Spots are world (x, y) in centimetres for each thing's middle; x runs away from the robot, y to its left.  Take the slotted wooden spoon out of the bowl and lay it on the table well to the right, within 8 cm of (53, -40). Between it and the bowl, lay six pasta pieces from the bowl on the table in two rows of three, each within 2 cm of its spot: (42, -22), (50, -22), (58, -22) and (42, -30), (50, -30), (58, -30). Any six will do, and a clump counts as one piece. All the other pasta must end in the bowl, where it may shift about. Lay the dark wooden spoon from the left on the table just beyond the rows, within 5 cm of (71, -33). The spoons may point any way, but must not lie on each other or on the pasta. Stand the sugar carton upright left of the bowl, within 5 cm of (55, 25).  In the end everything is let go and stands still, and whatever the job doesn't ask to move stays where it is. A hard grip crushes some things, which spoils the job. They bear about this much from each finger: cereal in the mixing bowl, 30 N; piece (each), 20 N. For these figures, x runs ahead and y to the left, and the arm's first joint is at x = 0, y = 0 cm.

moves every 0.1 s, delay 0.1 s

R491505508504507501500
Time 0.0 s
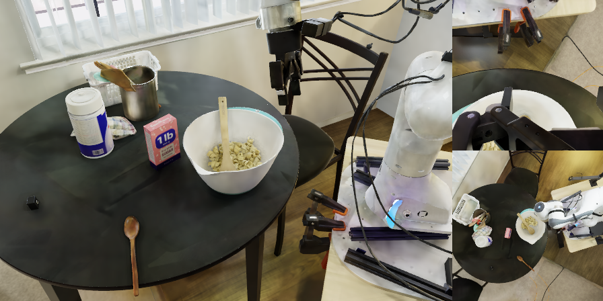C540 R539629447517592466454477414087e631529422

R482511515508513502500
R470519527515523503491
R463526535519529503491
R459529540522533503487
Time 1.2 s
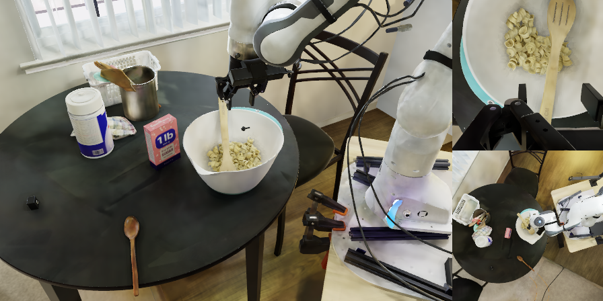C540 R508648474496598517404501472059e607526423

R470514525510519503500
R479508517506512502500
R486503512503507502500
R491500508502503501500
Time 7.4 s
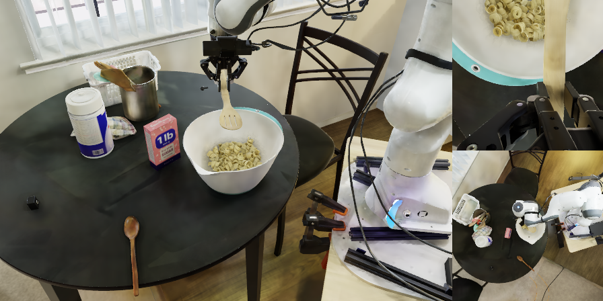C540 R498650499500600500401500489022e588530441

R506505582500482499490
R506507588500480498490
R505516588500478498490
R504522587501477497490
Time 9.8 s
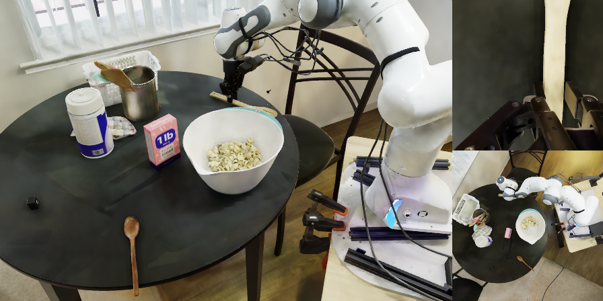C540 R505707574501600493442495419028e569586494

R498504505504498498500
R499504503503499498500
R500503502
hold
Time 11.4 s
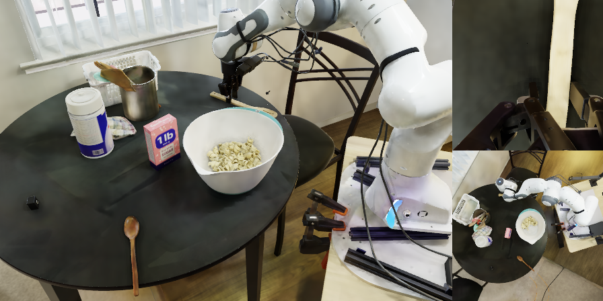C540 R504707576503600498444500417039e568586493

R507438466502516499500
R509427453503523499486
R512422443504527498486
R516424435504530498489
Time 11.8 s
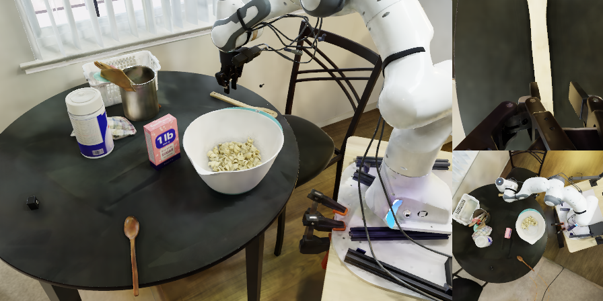C540 R503693572504600501432503427032e569574488

R519427430504532498500
R520435423504533499500
R521443418505535499500
R521455411505535500500
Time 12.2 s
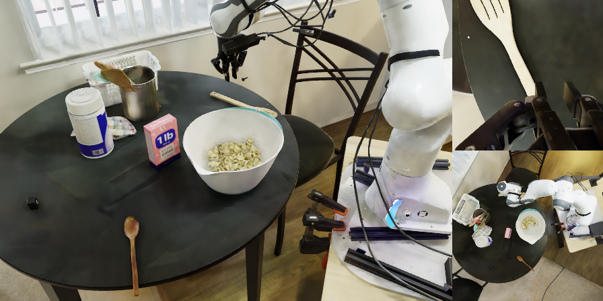C540 R503674559507600505415509448026e570555476

R522465408505535500500
R523477406505534500500
R524485406505533499500
R524491408506532499500
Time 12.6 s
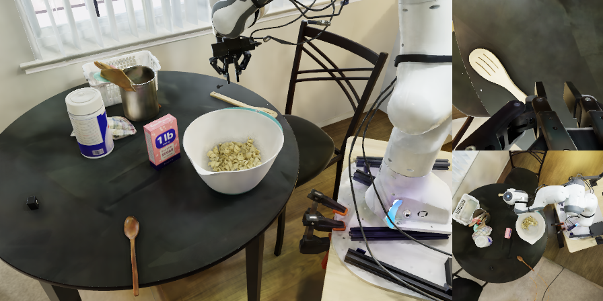C540 R505663535511599507403512481026e575541459

R523494409506531499500
R522496416506529499500
R521497422506527500500
R520506433505525500500
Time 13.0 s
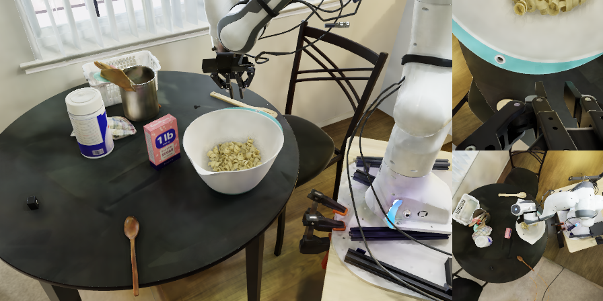C540 R508662510516598509402515514026e581534446

R518514441505523500500
R517525455504519500500
R516534466503516500500
R515533479502510500500
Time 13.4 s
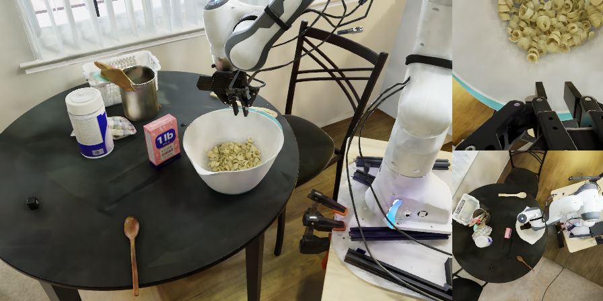C540 R511666491520598509409515538026e584531440

R513532489501506500500
R508521495
R505512497
R504505499
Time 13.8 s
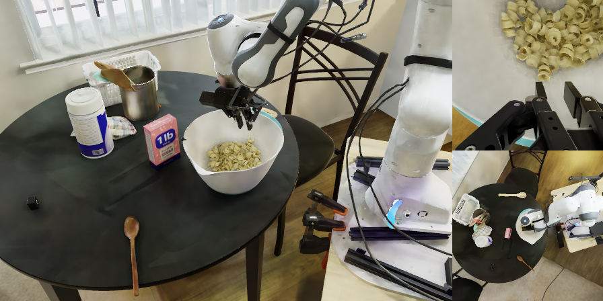C540 R514675487521597510412514546026e581532442

R504501500
R504500500
R504500499
R503500499
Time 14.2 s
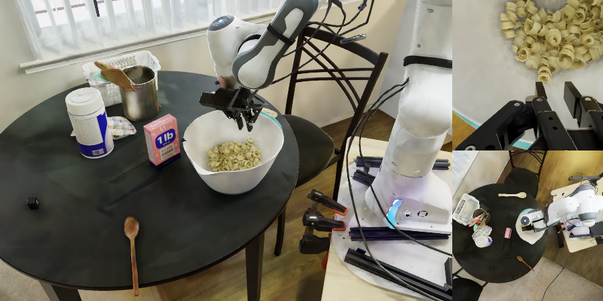C540 R514676487521597509412514546026e580533442

R503500499
R502499499
R501498499
R501498500
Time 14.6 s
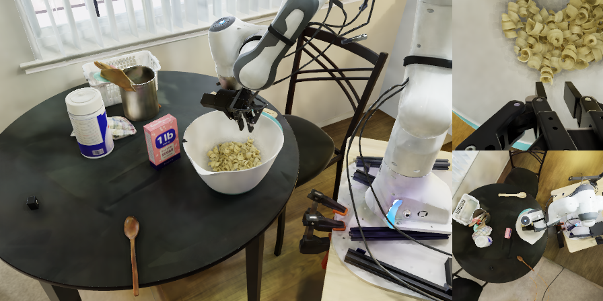C540 R515677486521597509412514546026e581533442

R500497500
R500498500
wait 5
R502510501
R504521502
R505529503
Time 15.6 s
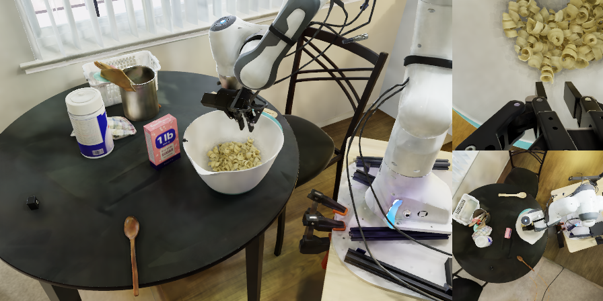C540 R515677487520597510412514546026e581533442

R505535503
R503535503
R501533503
R499526503
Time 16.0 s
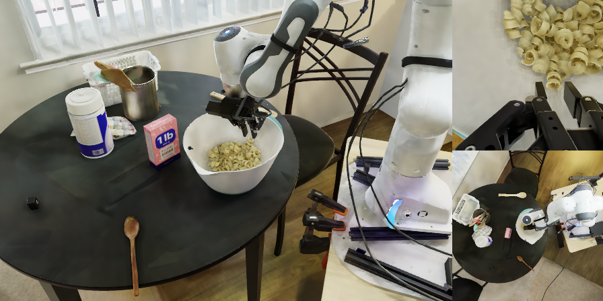C540 R518683487520597510412514545026e578534444

R498520503
R497515503
R497512503
R496510502
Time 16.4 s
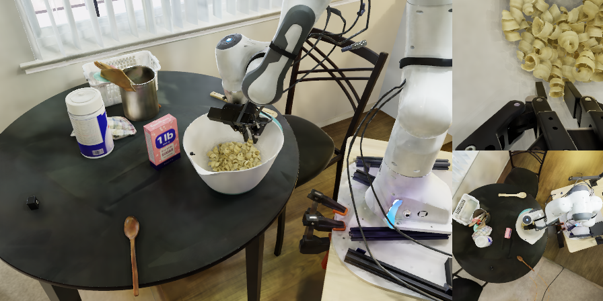C540 R519688487520597509412514545026e575536446

R497509502
R497508502
R497508502
R497508502
R497508502
R497507502
R496505502
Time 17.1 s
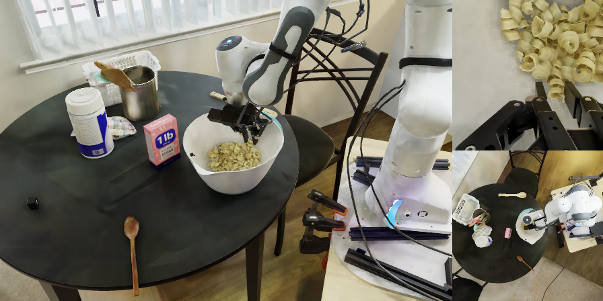C540 R519689487520598509412514546026e574536447

R496502502500500500488
R496500501500500500488
R498499501500500500490
hold
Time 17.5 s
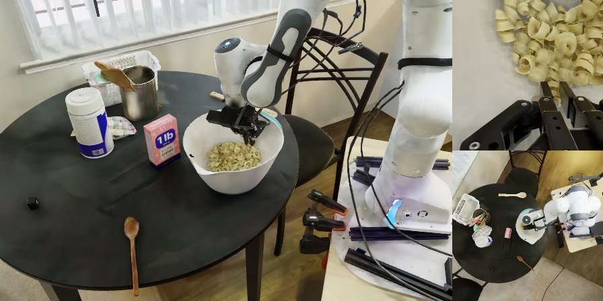C540 R518691488520597509412514546015e573538448

R502494498
R504489495
R505482493
R505474491
R505465490
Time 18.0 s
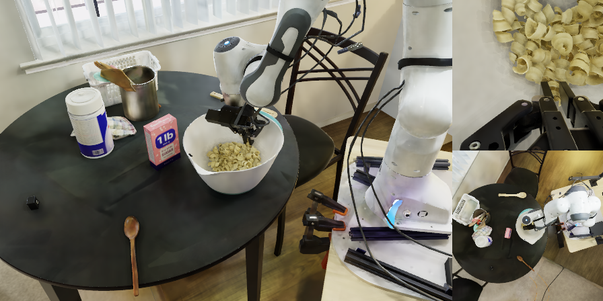C540 R517690488520598510412513546015e573537447

R504459489
R499460491
R495464493
R497475493
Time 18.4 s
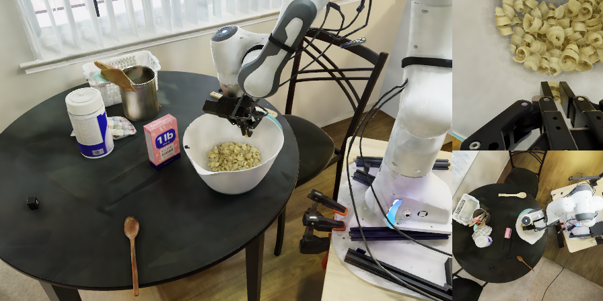C540 R515681488520597512412512547015e578534444

R499484493497500499500
R503491492496499499500
R504494492496499499500
R504494492496499499500
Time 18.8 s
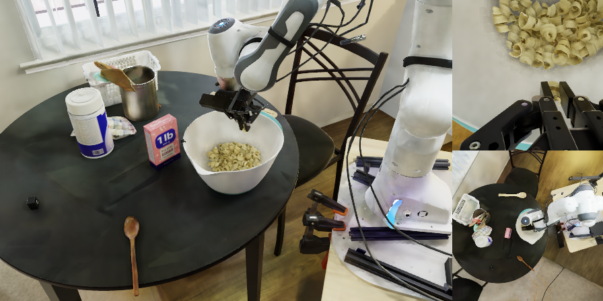C540 R514677488520597512413512547015e580533442

R504494492496499499500
R504494494497499499500
R503495496
R502497499
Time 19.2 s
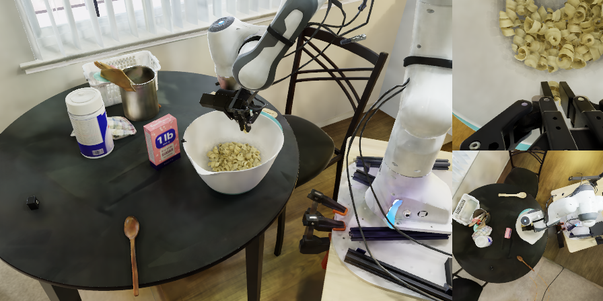C540 R514677487521597509412514546015e580533442

R502499500
R502501501
R502502501
R502502500
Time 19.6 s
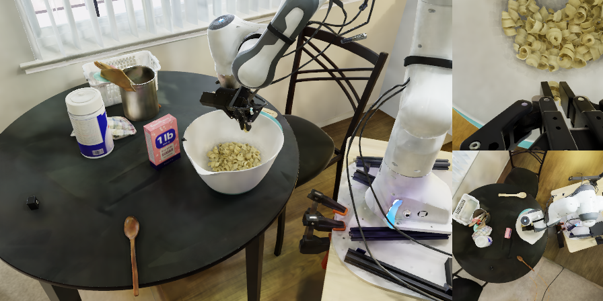C540 R515676487521597509412514546015e581532442

R501502499
hold
hold
hold
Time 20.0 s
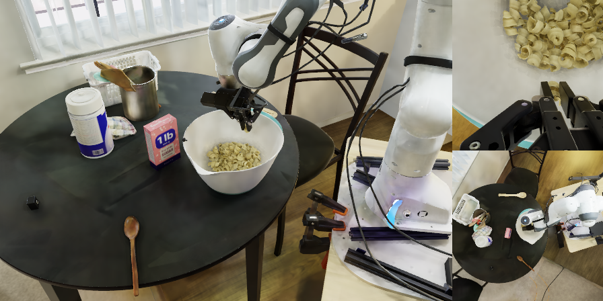C540 R515676486521597509412515546015e581532441

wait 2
R499485502498500503500
R500470502495499505500
R505452514490497509500
R512440524486496511500
R522447544484495513500
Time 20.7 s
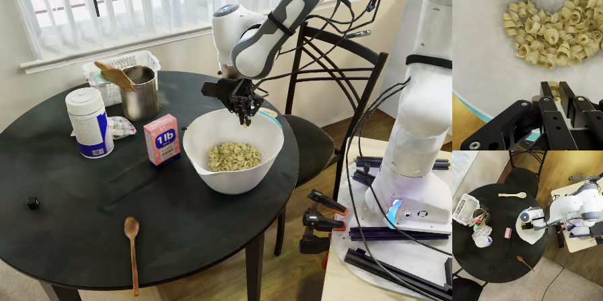C540 R514671487517598504412513545015e584531440

R529459560483495513500
R532480571483495513500
R531496576483495512500
R526519574482494512500
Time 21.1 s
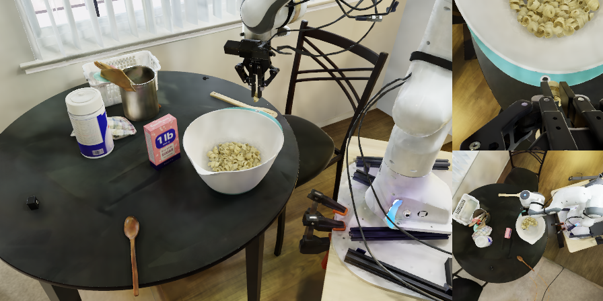C540 R524656505501599486408506539015e594529441

R522537573481494512500
R514560562480493512500
R509577553481493511500
R504588540482493510500
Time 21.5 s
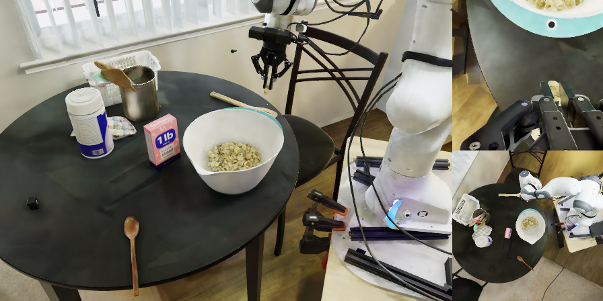C540 R532661521488595470406499535015e589533452

R500593531483494510500
R497585524484495509500
R496575520486495508500
R494558514490496505500
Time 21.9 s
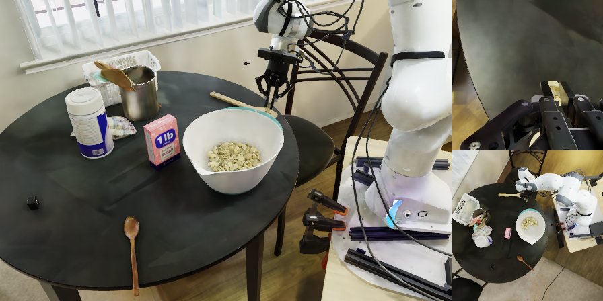C540 R535685529480586454405494531015e579549474

R492545509493497504500
R491534502496498502500
R491527498
R494518498
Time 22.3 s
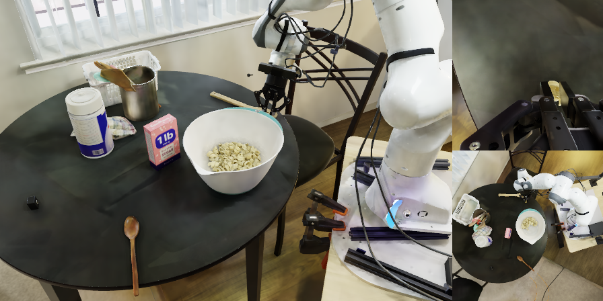C540 R534701530476581446404491528015e576562485

R497513501
R499509504
R500508506
R500508505500501498514
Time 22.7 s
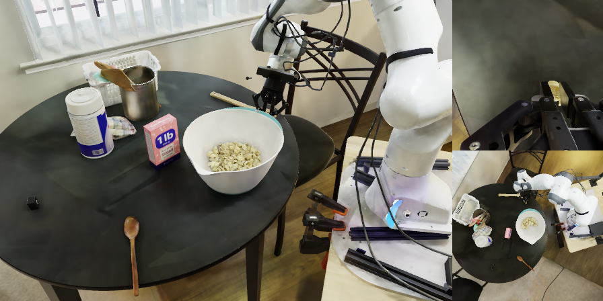C540 R533703529476580445404490528015e575563486

R501508505500501498514
R501508504500501498512
R501506503
R501504503
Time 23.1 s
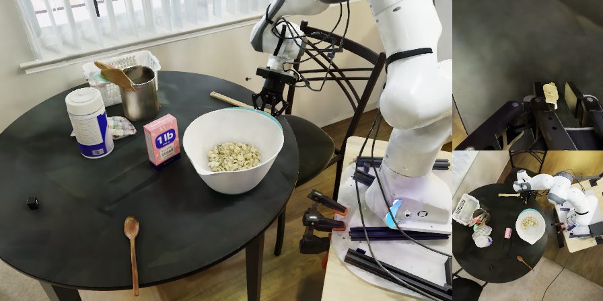C540 R532704529476580445404491527029e574564486

R501502502
hold
hold
hold
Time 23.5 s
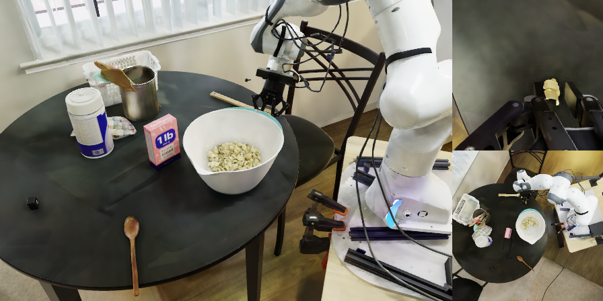C540 R533705530477580445404491528028e574565487

hold
hold
hold
hold
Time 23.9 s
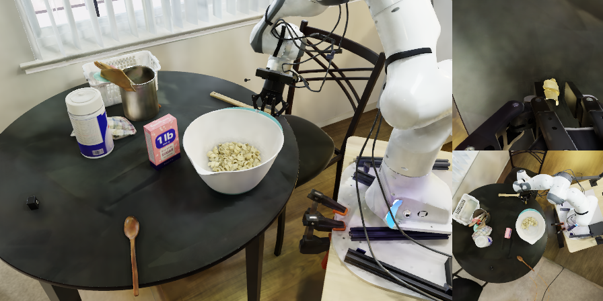C540 R533705530477580445405492529028e574565487

hold
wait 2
R505485501
R509471503501499500500
R505449495505498498500
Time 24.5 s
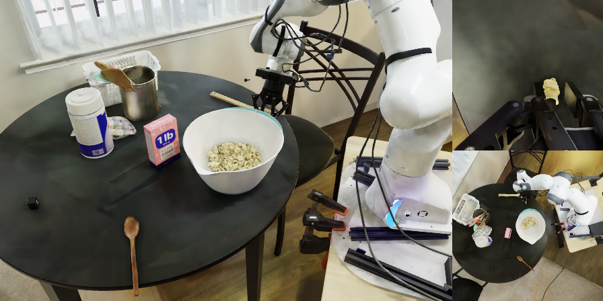C540 R533705531477581446405492529028e574564486

R501431483509496496500
R495418467512494493500
R492412457515493491500
R489416447517492490500
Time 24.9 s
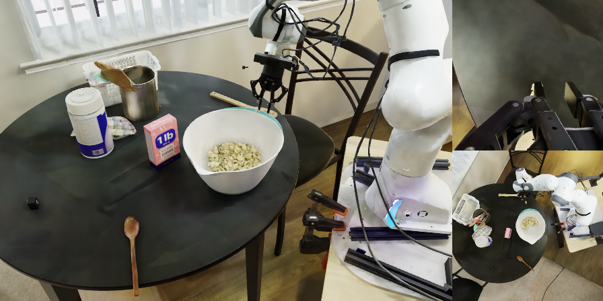C540 R530688530480586452404492526028e576553476

R488423441518492490500
R485439432519493491500
R483453427519493491500
R480472421519493491500
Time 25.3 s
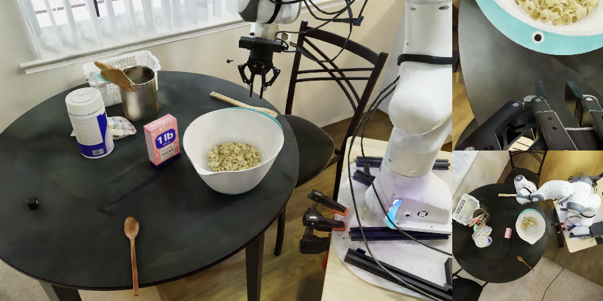C540 R523668518491593465402497519028e581537457

R477485419519493491500
R478499426518493492500
R481508435517494493500
R487526451516494493500
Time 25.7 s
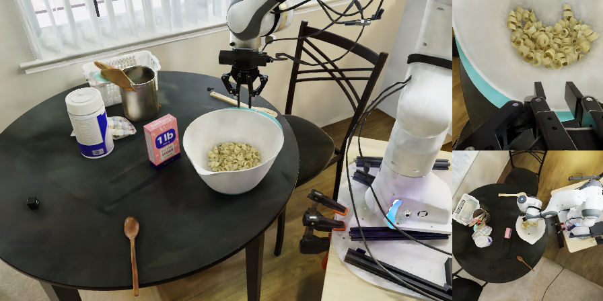C540 R512662491502599483401504512028e588530441

R491542463516494493500
R496552478513495494500
R498557487510496495500
R500551496506497496500
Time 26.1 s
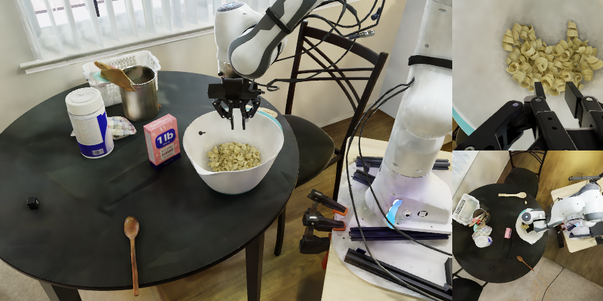C540 R508672478508600498401508508028e585531439

R501543501504497498500
R500527503502497499500
R500514504
R500505504
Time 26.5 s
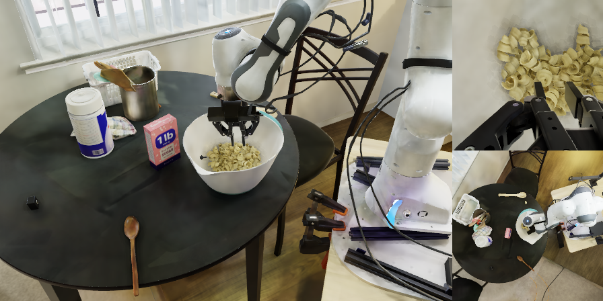C540 R509684477510599501401510508028e576534442

R499501504
R499500504
R499500504
R500500504
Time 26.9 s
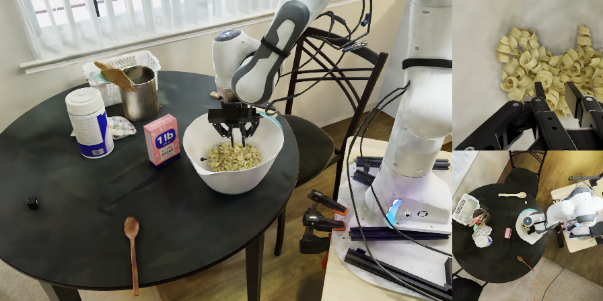C540 R509685477510599502401510507028e576535442

R500500503
R500500503
R500501502
hold
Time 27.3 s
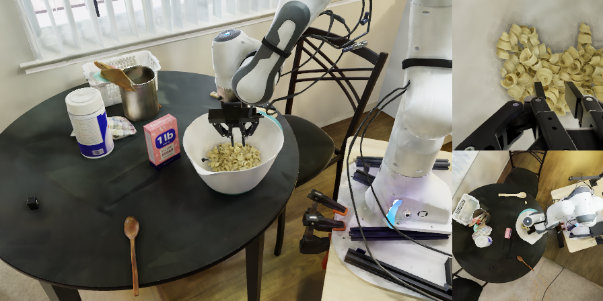C540 R509685478510599503401510506028e576535442

hold
hold
hold
hold
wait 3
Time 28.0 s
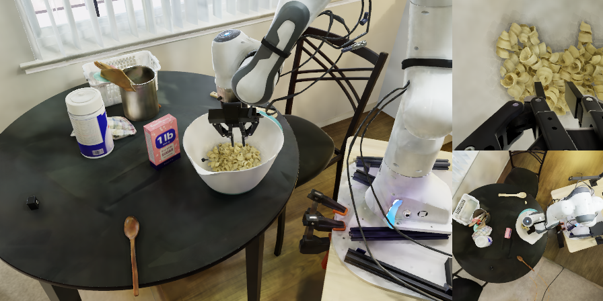C540 R509685478511599503401510506028e575535443

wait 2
R501510500500501500500
R502521499
R503530499500502500500
R503534500
R503532501
R503528503
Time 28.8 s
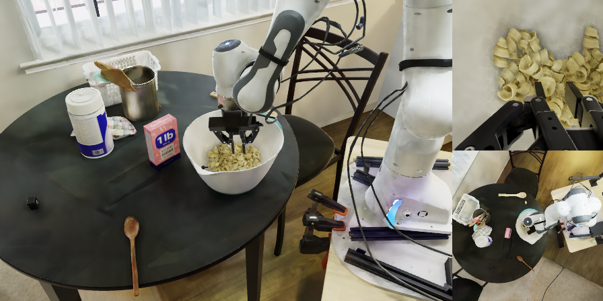C540 R509692477511599502401511507028e571538445

R502520504
R501514505
R500509505
R500505505
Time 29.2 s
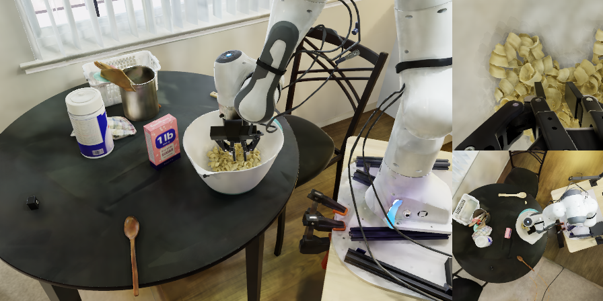C540 R510699477511599502401511508028e566541447

R500503504
R500501504
R501501503
R501501503
R501501503
R501501503
